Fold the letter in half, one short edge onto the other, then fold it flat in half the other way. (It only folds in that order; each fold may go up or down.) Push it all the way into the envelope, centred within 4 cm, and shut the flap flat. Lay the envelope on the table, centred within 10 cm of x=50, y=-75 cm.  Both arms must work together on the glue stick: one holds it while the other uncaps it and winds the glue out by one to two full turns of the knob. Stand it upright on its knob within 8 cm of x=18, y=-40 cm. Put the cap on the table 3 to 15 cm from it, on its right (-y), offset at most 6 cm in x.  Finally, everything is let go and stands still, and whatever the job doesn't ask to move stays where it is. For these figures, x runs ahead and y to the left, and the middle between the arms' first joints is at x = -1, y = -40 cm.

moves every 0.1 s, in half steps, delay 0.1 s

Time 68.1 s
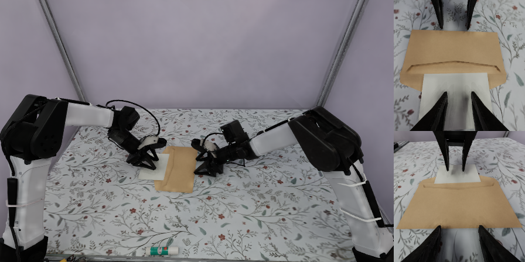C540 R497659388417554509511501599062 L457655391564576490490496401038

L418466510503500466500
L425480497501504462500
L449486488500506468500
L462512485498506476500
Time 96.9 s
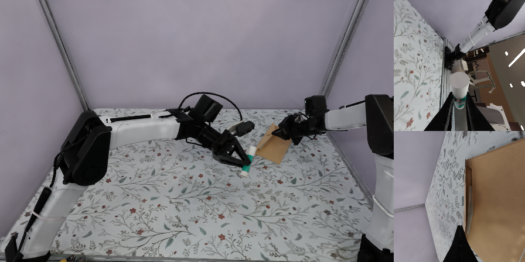C540 R576650421448564557554576463000 L533613350576520438491409460018

R519578505500508500500 L496482498
R521574504500506500500 L498482497
R519572501 L498482497
R515556503 L496482498
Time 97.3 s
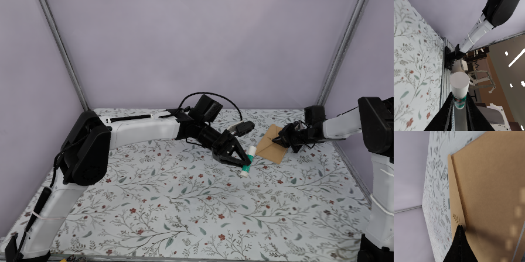C540 R578658420449563558553577463000 L533613350576520438491409460018

R512548500 L497482499
R509548495494504497500 L497482499
R508550493491504496500 L498482497
R508550493491504496500 L496482498
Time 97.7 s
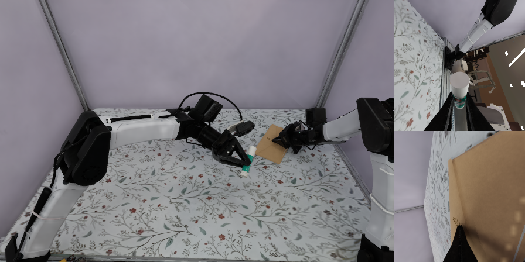C540 R578658421448561560552578466000 L533613350576520438491409460018

R508548493491504496500 L496482498
R506520494491504496500 L497482499
R504490495491504496500 L497482499
R502464496491504496500 L497482499
R501436497491504496500 L496482498
R498406501498502497514 L498482497
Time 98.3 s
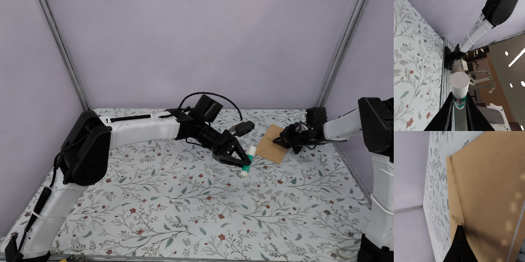C540 R578656419448564557552576462000 L533613350576520438490409460018

R497386502503498498506 L497482499
R486392471509484504507 L498482497
R473408441511470507500 L497482499
R458426415512456514508 L497482499
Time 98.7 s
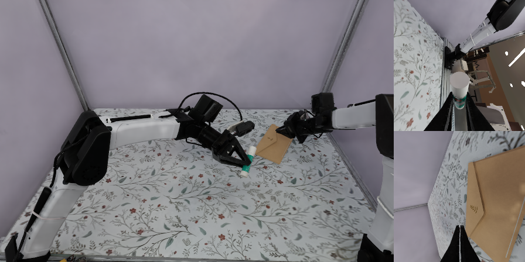C540 R577638417445560558553579469006 L533613350576520438490409459018

R456440399512450516506 L496482498
R454446395512448516509 L498484497
R450444393513446518506 L496484498
R450440393515444519509 L497484499
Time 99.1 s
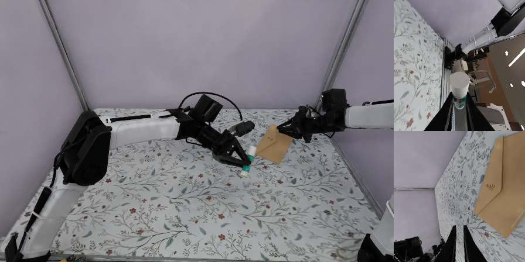C540 R572628403429552548553584487017 L533613350576520438490409459018

R449438391515444519506 L496482498
R450440388515444519510 L496484498
R450440385514444520506 L496484498
R451440383512444521510 L496484498
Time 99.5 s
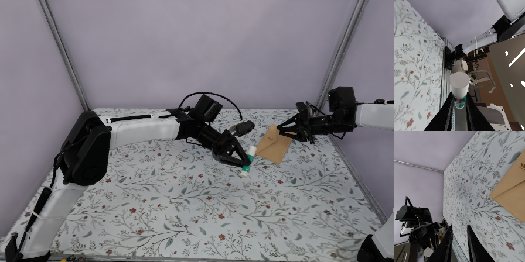C540 R566618389416542533547588509028 L533613350576520438490409459018

R451438383511442524506 L497484499
R452430384513442523509 L496484498
R453422386516444523506 L498484497
R446432393513448523509 L497484499
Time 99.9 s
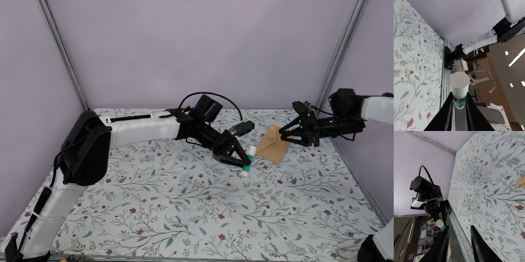C540 R561609374407534514537589528039 L533613350576520438490409459018

R444448406506456522505 L497484499
R449462423501466518500 L499484498
R460474447497476515500 L499484498
R464484470495484512500 L497482499
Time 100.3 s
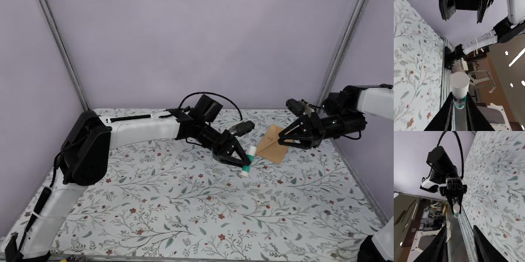C540 R554603362404528497525589539044 L533613350576520438490409459018

R463488484494492510500 L497484499
R464492493493494508500 L499484498
R467496496492498507500 L499484498
R471496498492500507500 L497484499
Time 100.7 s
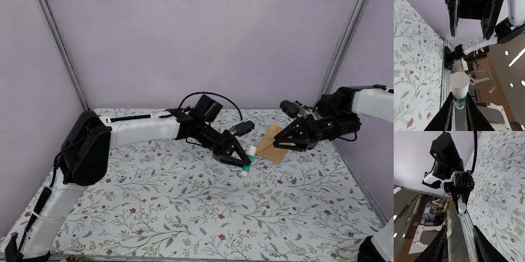C540 R550602360404527493522588542044 L533613350576520438490409459018

R473500497491500505500 L497484499
R472500500491500505500 L497484499
R472500500491500505500 L499484498
R479500500490500506500 L496484498
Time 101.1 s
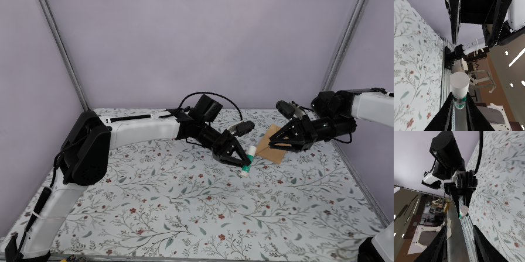C540 R547603359404527494522588542044 L533613350576520438490409459018

R485498502490500506500 L497484499
R489496502491498505500 L497484499
R490498499491498505500 L499484498
R491498496491498505500 L497484499
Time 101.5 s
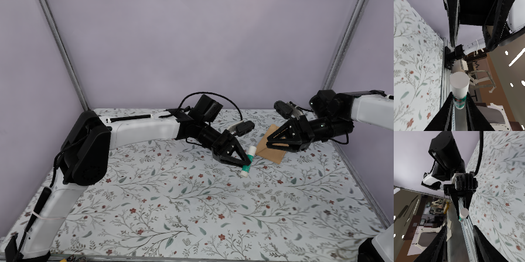C540 R546603360404526494522588542044 L533613350576520437490409459018

R491498496490498506500 L497484499
R491498496490498506500 L499484498
R491500496490498506500 L497484499
R493500495490496503500 L497484499
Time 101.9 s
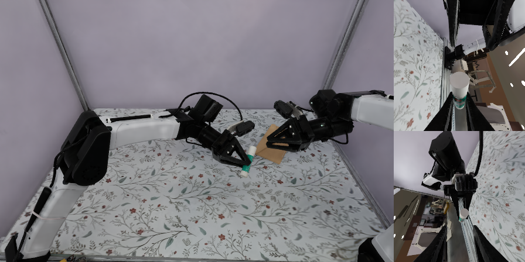C540 R546603360404526495522588542044 L533613350576520437490409459018

R492500493490496503500 L497484499
R492498493490496503500 L497484499
R491498496491498505500 L497484499
R492498498491498505500 L499486498
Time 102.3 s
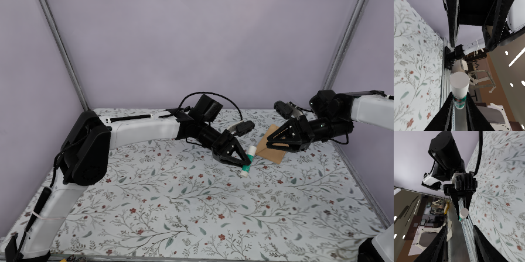C540 R546603360404526494522589541044 L533613350575520437490409459018

R492498498491498505500 L499486498
R491498496491498505500 L499488498
R491498496491496505500 L499488498
R491498496491496505500 L499488498
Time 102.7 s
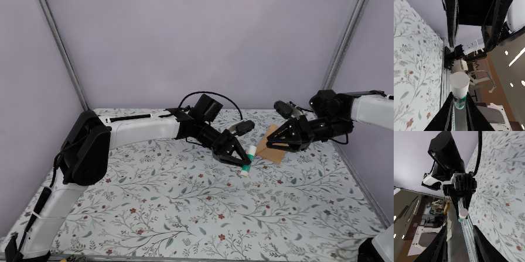C540 R546603360404526494522588541044 L533613350575520437490409459018

R493498495491496505500 L499488498
R493498495491498505500 L499488498
R491498496491498505500 L499488498
R491498496491498505500 L499490498
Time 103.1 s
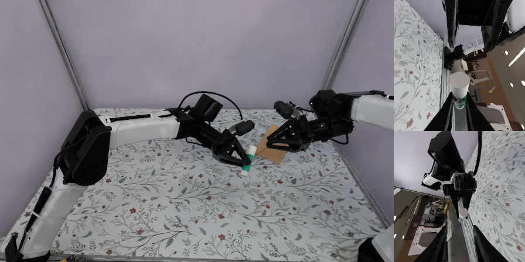C540 R546603360404526494522588541044 L533612350576520437489409459018

R491498496491496505500 L499492498
R492498493490496503500
R492498493490496503500
R493498495490496503500
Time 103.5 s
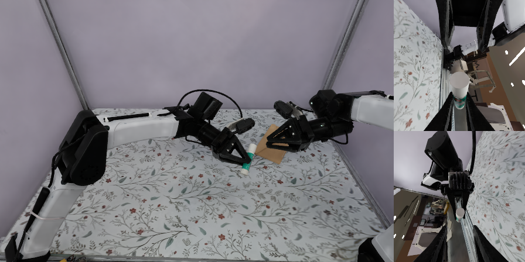C540 R546603360404526494522589541044 L532611350576519438489410458018

R491498496491496505500
R492498498493498504500
R492498498493498504500
R492498498493498504500
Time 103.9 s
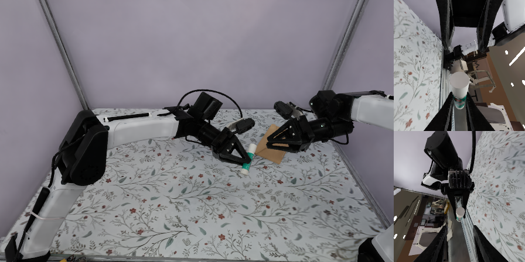C540 R546603360404526494522589541044 L532611350576519438489410458018

R491498496491498505500
R491498496491498505500
R474508487491498505500
R456518479491496505500
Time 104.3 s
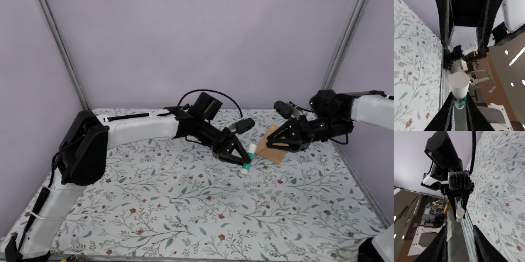C540 R546603360404526495522589541044 L532611350576519438489410458018

R442520480493496504500
R440512495495498503500
R444506516
R448506525496504500500
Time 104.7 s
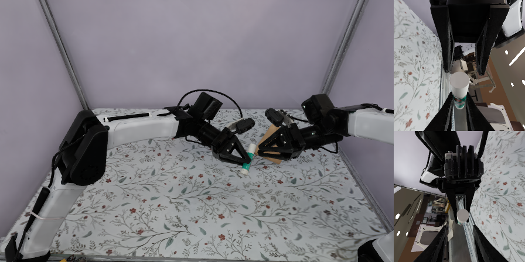C540 R538606355403524491518590540044 L532611350576519438489410458018

R463506524496504500500
R477506520495504499500
R488510516495504499500
R493514511494504497500
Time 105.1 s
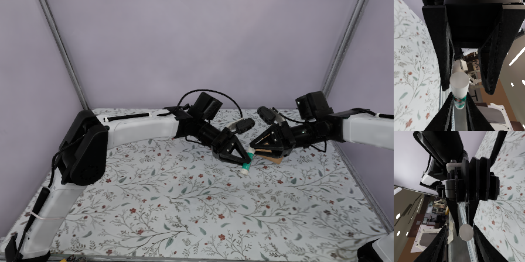C540 R534605357403523492517590541044 L532611350576519438489410458018

R492514509494504497500
R492516507493502495500
R493516504493502495460
R493514504494502497460
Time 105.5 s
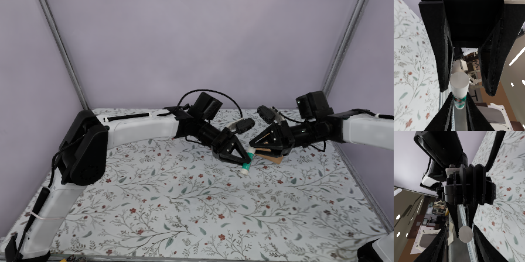C540 R534605358403523493518590540029 L532611350575519437488410458018

R493512504494500497472 L501504502
R491508501495498499483 L502510503
R491508501495498499483 L502510503
R492508502495498499482 L502510503
